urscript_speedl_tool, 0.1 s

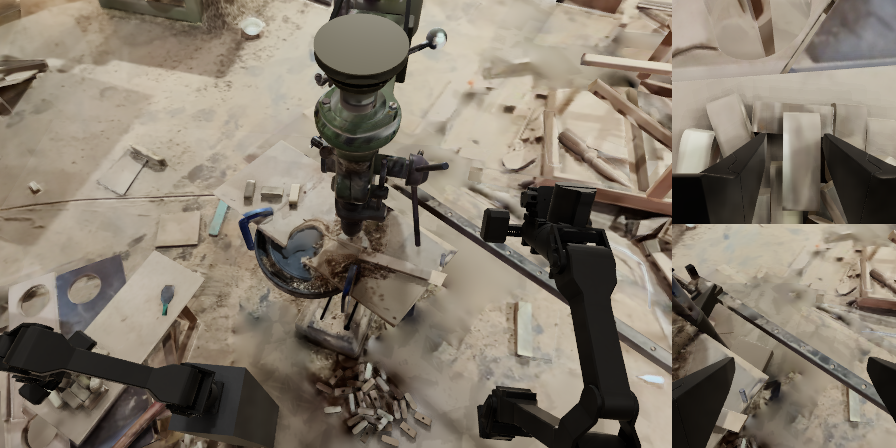R 376 704 430, 6 67 74, 100 0 -8, 86. L -719 1169 237, -31 93 21, 55 0 83, 38. Camera 979, 1 86 51, 100 -1 0

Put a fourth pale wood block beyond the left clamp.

speedl(in_tool([0.000, 0.000, 0.000, 0.00, 0.00, 0.00]), a=5) # right
rq_move(0) # right
speedl(in_tool([-0.008, 0.004, 0.001, -0.02, 0.00, 0.04]), a=5) # left
rq_move(144) # left
